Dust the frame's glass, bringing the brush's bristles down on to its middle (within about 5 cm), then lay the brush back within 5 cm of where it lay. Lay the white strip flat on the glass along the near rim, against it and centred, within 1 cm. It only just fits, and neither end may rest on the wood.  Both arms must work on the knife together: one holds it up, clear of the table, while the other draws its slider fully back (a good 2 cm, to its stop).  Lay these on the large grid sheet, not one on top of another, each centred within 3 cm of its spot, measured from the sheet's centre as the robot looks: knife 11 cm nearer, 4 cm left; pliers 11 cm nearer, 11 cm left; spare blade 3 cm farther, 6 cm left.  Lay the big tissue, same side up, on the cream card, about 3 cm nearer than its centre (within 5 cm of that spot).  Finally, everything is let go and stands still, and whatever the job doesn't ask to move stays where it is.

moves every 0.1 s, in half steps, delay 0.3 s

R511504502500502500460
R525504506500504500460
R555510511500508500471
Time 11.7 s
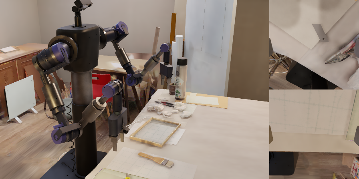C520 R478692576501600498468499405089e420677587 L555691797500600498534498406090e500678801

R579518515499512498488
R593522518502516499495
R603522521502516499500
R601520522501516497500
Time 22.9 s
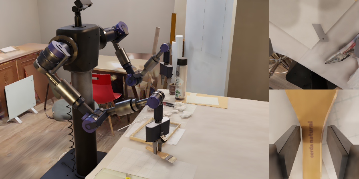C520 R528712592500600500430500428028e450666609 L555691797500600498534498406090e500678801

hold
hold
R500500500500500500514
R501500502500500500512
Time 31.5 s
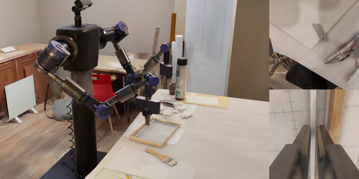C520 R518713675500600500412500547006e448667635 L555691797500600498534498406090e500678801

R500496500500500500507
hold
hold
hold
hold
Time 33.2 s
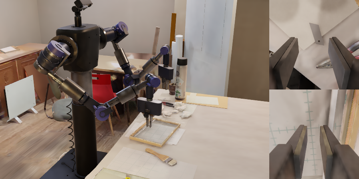C520 R519712669500600500412500547013e449668631 L555696794500600499553499415033e495679797

R492500503 L499518490500478500500
L497512492500486500500e491506510
L499506496500492500500e497506516
hold
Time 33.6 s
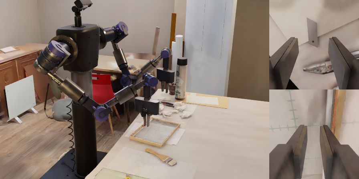C520 R516712671500600500412500547013e448669630 L554701792500600499571499430032e490680793

hold
hold
R502490499 L501516502
R504480499 L502532506
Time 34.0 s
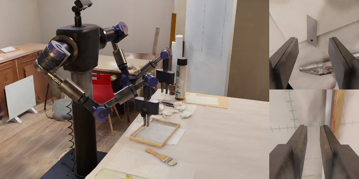C520 R516712671500600500412500547013e448669630 L554702791500600499575500434032e488680794

R504468499 L500546506
R502458499 L499554504e475516536
R503468501 L501540502e483514538
R503480501 L499522503
R500490500 L498508501
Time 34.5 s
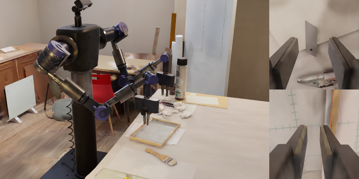C520 R515708670499600499412500547013e449668630 L554710792500600499575499434032e485682796

hold
hold
hold
L500502500
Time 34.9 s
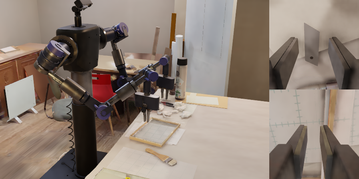C520 R515704670500600499412500547013e451666631 L554714792500600499575500434032e483684800

L500504500
hold
Le502502512
Le502502512
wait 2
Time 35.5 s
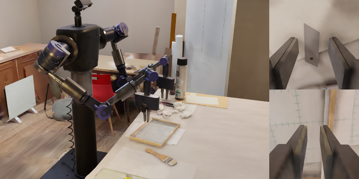C520 R515704670500600499412500547013e451666631 L554714792500600499575499434032e483684801

hold
hold
L500502500
hold
Le502502512
Le502502512
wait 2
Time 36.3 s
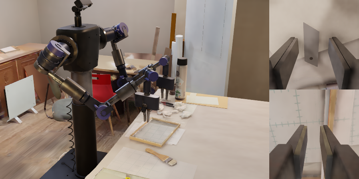C520 R515704670500600499412500547013e451666631 L554715792500600499575499434032e483684802

L500500500500502500468
L500502500500502500468
L503500501502502499484e503502516
L500498500502500499484e505502513
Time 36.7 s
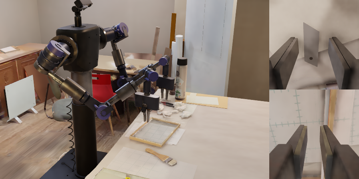C520 R515704670500600499412500547013e451666631 L554715792500600499575500434025e483684803

L500500500500500500484
hold
hold
L500484500
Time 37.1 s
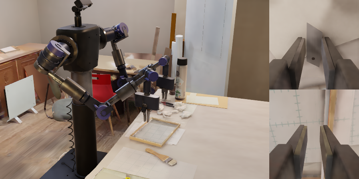C520 R515704670500600499412500547013e451666631 L554715792500600500574500433017e484684804

L500468500
L496438489
L490414476
L471436440499496498490
L453464408499494498490e484488448
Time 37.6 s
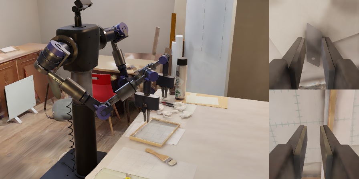C520 R515704670500600499412500547013e451666631 L554710791499600500574500433017e486683802

L444484395498496501490e468492452
L445496396500494500490
L442502395500494500490
L442502395500496500490
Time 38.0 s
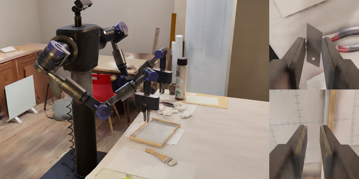C520 R515704670500600499412500547013e451666631 L546698777500600499577499436017e487680793

L441500393500496500490e470490468
L441500393500494500490e479490478
L445502398500496500490
L445500396500496500490
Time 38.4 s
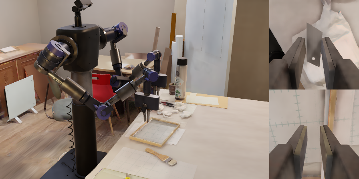C520 R515704670500600499412500547013e451666631 L534698754500600499580499440017e477678781

L442500395501496502490e520490491
L443500397500496500490e528486488
L451512409500496500490
L457524420
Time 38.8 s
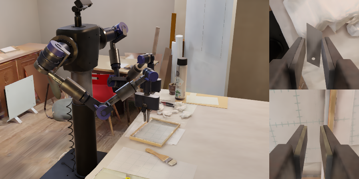C520 R515704670500600499412500547013e451666631 L522698732500600500583500445017e474675777

L471540449500498500490e515500507
L485552476e515510524
L494554494
L498552501
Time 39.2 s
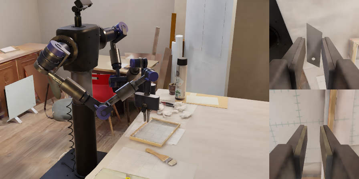C520 R515704670500600499412500547013e451666631 L512701713500600499585500447017e477673775

L499540503e526510531
L499528503e538506529
L503514503
L501504502
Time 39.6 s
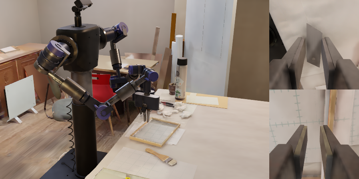C520 R515704670500600499412500547013e451666631 L510712710500600499585500448017e479675779

hold
hold
R500500500500500500518 L498502501500500500540
R500500500500500500518 L500500500500500500540
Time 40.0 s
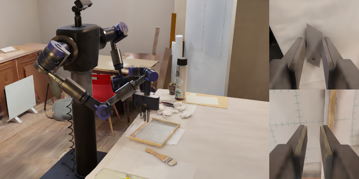C520 R515704670500600499412500547013e451666631 L510714710500600499585500447017e483676782

L500500500500500500540
L498500501500500500528
L500500500500500500513
hold
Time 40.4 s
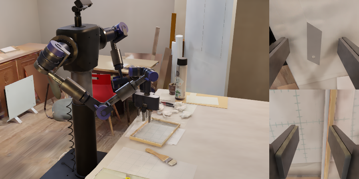C520 R515704670500600499412500547031e451666631 L510714710500600499585500447060e483676782

hold
hold
hold
L500484500
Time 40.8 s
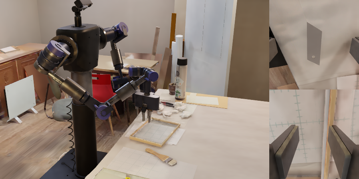C520 R515704670500600499412500547031e451666631 L510714710500600499585500447080e483676782

L500468500
L504434505500504500500e545480489
L508404510500510500500e561470481
R499500515 L527420535502534499500
R495500529 L539446556503556501500
R491498554500502500500 L547472566504560501500
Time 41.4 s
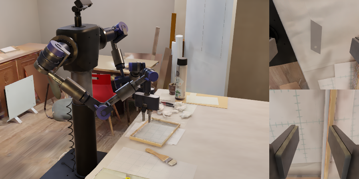C520 R515704670500600499412500547031e451666631 L510704712500600500584500445080e488673781

R490500575500504500500 L547490566504560501500e578488564
R489500584 L545498567504560501500e574488572
R489500582500502500500 L547498566503562501500
R489498582 L545498567503562503500
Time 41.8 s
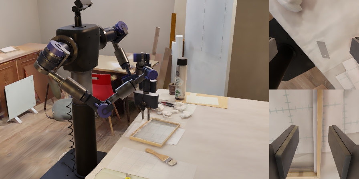C520 R514704679500600500413500549031e451665637 L518694723499600502555502416080e502670786

R489498584500502500500 L545496567504560501500
R489498576 L539496558504550499500
R490498569500502500500 L532498550503540501500e522492545
R494500549 L523498534503528501500e510498528
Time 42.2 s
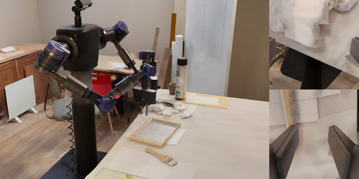C520 R512704697499600500414500551031e450662648 L528693738500600505509505400080e516667801

R495498529 L514500521502516499500
R498500513 L505500509500508500500
hold
hold
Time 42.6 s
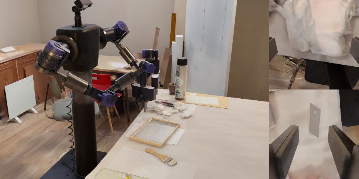C520 R510704709499600500414499552031e450658657 L534693746502600507481507402080e521665810

hold
R499514496500504500500
R498530494500506500500
R498544494
R498554494500504500500
